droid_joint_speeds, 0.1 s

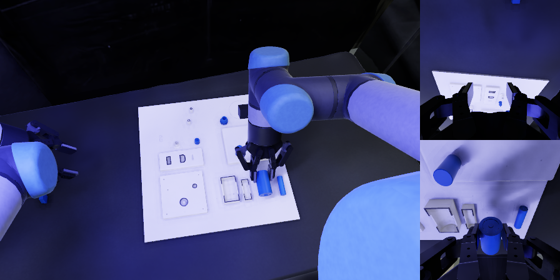R joints -191 -79 122 -102 -92 -3, 349 -187 62, -50 7 -86, -14 -99 0, 31. L joints -184 -86 122 -128 -120 -94, 455 232 156, 0 -50 -87, 100 0 0, 48. Camera 146 8 748, 43 -12 -90, -26 -97 1

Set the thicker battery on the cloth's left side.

[0.00, -0.30, -0.10, 0.31, 0.73, 1.29, 1.00, -0.66, -0.23, 0.38, -0.52, 0.08, -0.75, 0.44]
